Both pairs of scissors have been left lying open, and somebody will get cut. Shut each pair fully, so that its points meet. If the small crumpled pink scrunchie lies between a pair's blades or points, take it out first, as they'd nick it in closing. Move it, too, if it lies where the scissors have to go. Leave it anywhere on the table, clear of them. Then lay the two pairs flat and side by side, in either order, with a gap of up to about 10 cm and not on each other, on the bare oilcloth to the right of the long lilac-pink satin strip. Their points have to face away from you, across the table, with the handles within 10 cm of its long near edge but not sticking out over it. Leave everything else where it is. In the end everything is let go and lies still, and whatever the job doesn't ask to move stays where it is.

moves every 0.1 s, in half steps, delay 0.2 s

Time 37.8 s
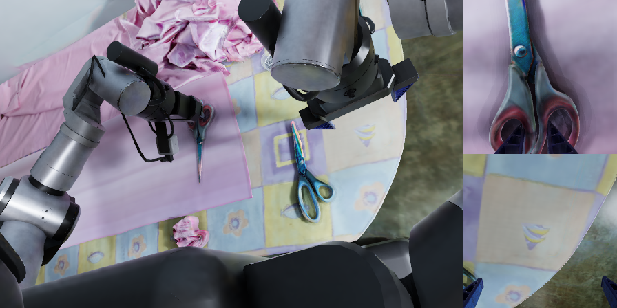C562 R487649292501600500594499533102e543558278 L389677309498600499400499510020e359593251

L502498502502500500481
hold
hold
hold
hold
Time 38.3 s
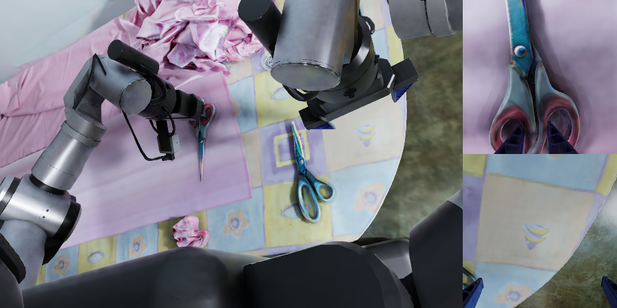C562 R487649292501600500594499533102e543558278 L390677310499600500400499510020e359593251

hold
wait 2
L500472500
L502444498500502500490
L515444492500520498490
L524460483500534498490
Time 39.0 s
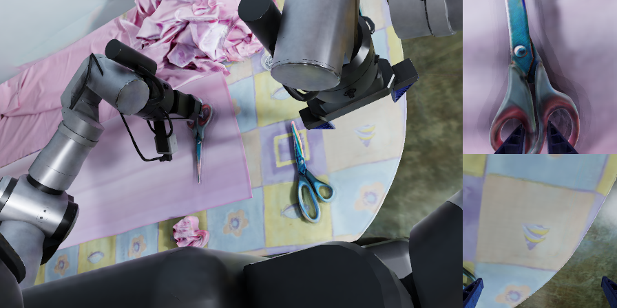C562 R487649292501600500594499533102e543558278 L389672309498600500401498510020e357592251

L525476476500538500490
L525482474500538500490
L527486474500538498490
L525488474500538500490
L524492472500538500490
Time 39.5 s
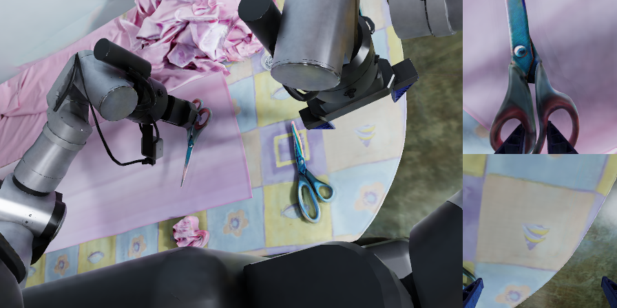C562 R487649292501600500594499533102e543558278 L394666304499600500408499538020e354589250

L526492472500540500490
L525494474500538500490
L525496474500538500490
L525498474500538500490
L525498474498538498490
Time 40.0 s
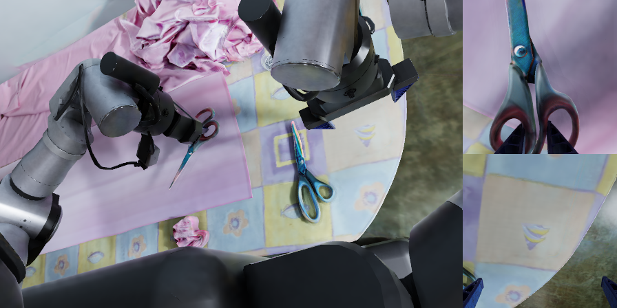C562 R487649292501600500594499533102e543558278 L400664297499600500429499570020e353588250

L524498472498538498490
L525498474500538500490
L527498474500538500490
L527498474500538500490
L527498474500540500490
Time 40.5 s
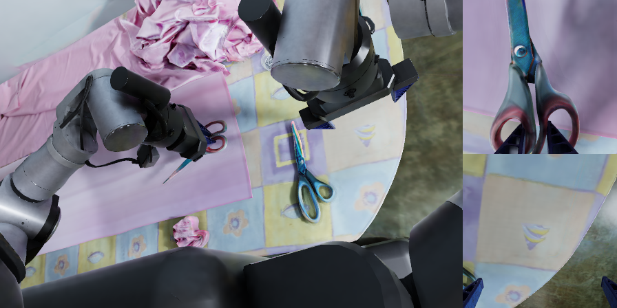C562 R487649292501600500594499533102e543558278 L406664290498600500457499590020e352588250

L528498472500540498490
L528498472500538498490
L528498472500538500490
L529498474500540500490
L529498474500540500490
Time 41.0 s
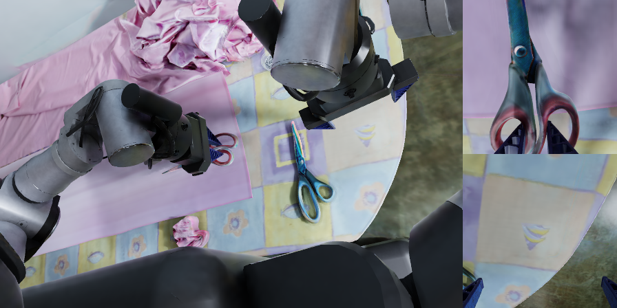C562 R487649292501600500594499533102e543558278 L412664283499600501490499599020e353587251

L528498472500538500490
L528498472500538500490
L526498472500538500490
L527498474500540500490
L527498474500540500490
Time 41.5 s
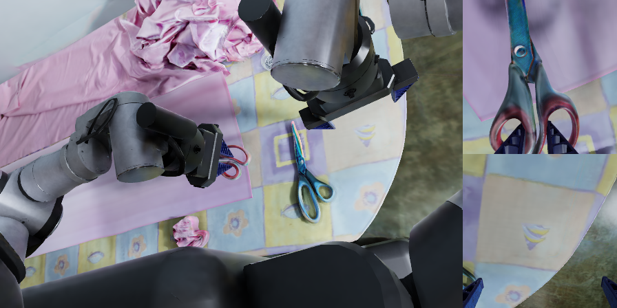C562 R487649292501600500594499533102e543558278 L417664277498600501521499598020e356587253

L526498472498538500490
L526500472498538500490
L526500472500538500490
L526500472500538500490
L529500474500540500490
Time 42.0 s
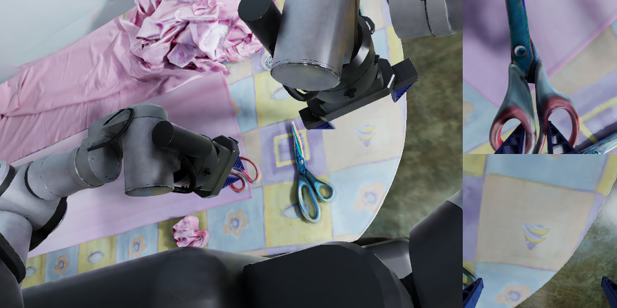C562 R487649292501600500594499533102e543558278 L424664269498600501556500583020e360586255

L527502474500540500490
L526504472500538498490
L527506474500538498490
L527508474502540500490
L527510474502540500490
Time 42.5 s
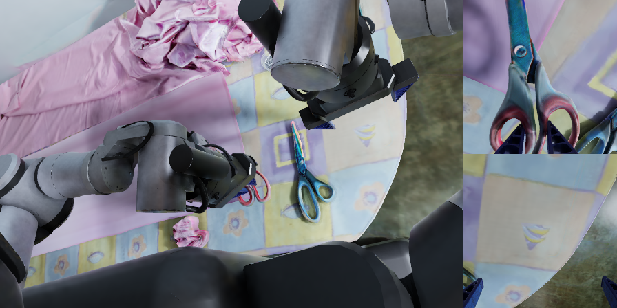C562 R487649292501600500594499533102e543558278 L429665263499600501579500561020e364586258

L526512472500538500490
L526512472500538500490
L527512474500538500490
L521518479500532500490
L516522486500524500490
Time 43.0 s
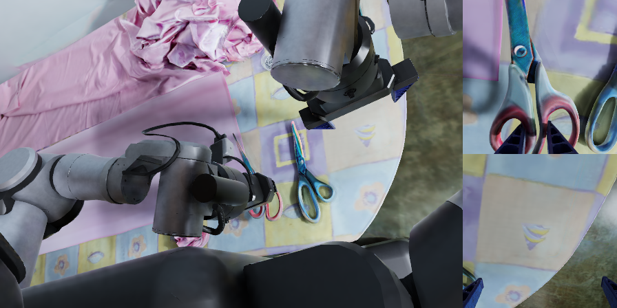C562 R487649292501600500594499533102e543558278 L436668255500600502596500527020e371587259

L510520488500518500490
L507512493502510500490
L504512497
L504512497
L504514497
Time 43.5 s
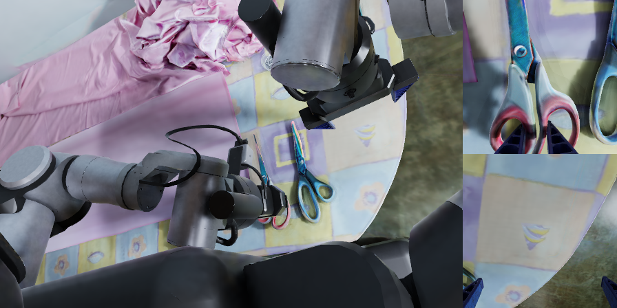C562 R487649292501600500594499533102e543558278 L438672253500600503599500514020e374588260

L504514497
L504514497498502500490
L504512497
L502510500
L502506498e501512494
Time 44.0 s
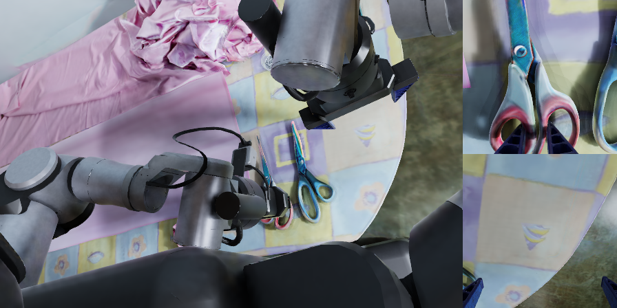C562 R487649292501600500594499533102e543558278 L438675253500600502599500513020e375590259

Le501510494
L504500499
L504498501
L504498499
hold
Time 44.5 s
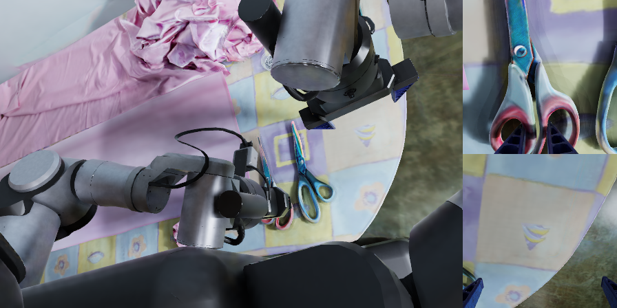C562 R487649292501600500594499533102e543558278 L438676253500600502599500513020e375591258

hold
hold
L500500500500500500514
L500500500500500500505
hold
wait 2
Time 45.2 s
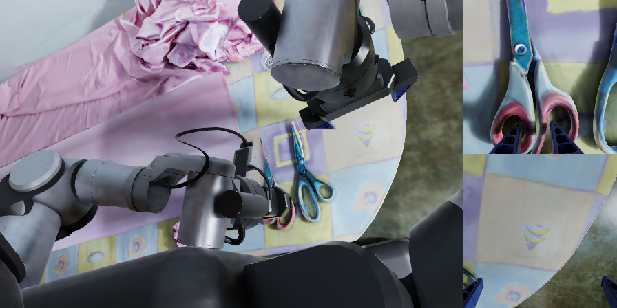C562 R487649292501600500594499533102e543558278 L439676253500600502599500513025e375591258

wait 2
L500480500
L500460500
L502450502
L498450502
L498470502
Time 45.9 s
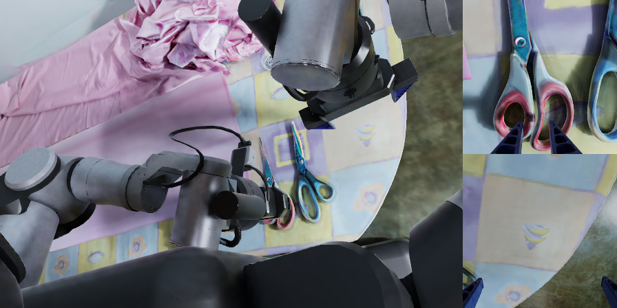C562 R487649292501600500594499533102e543558278 L439671252500600502599500513024e375589259

L498490502
hold
hold
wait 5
L489480510500500500540
L479458521500500500540
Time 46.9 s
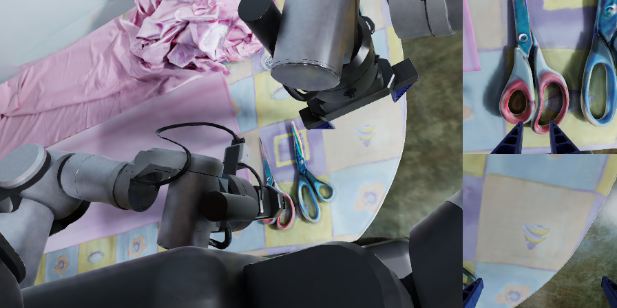C562 R487649292501600500594499533102e543558278 L439666253500600502599499513024e374586261

L476446530502500500540
L476446528502500500540
L476446528502500500535
L476446528502500500519
L488468518500500500506e487466506
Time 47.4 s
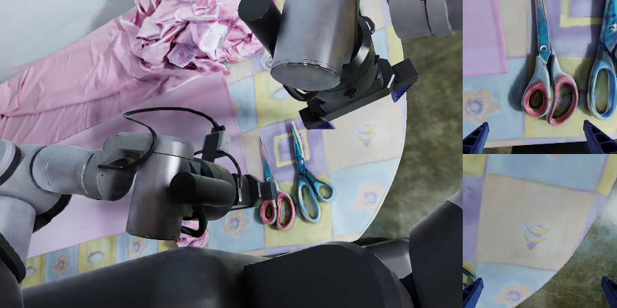C562 R487649292501600500594499533102e543558278 L432654258499600502599501514097e369580262

L499490506e497480505
hold
hold
hold
hold
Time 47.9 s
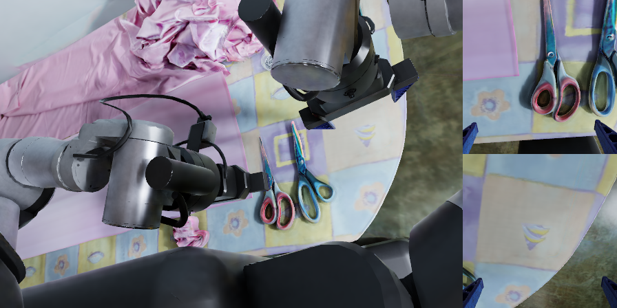C562 R487649292501600500594499533102e543558278 L430650260499600502599501513102e366575263

hold
hold
hold
hold
hold
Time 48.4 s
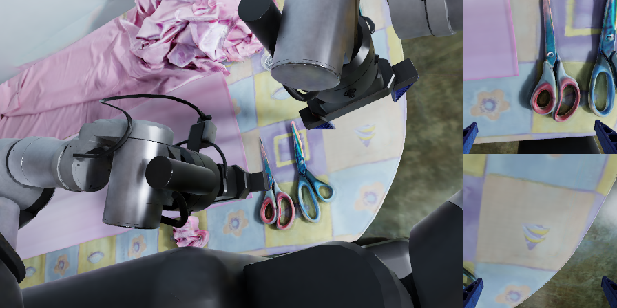C562 R487649292501600500594499533102e543558278 L430650260499600502599501513102e366575263

hold
hold
hold
hold
hold
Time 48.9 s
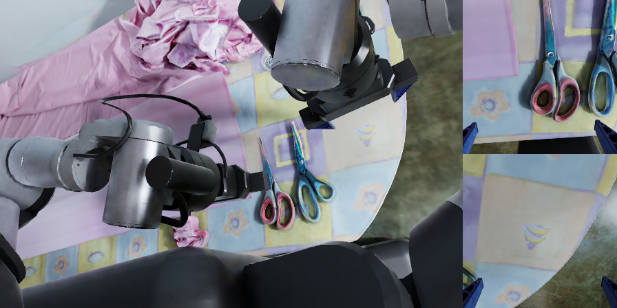C562 R487649292501600500594499533102e543558278 L430650260499600502599501513102e366575263

done
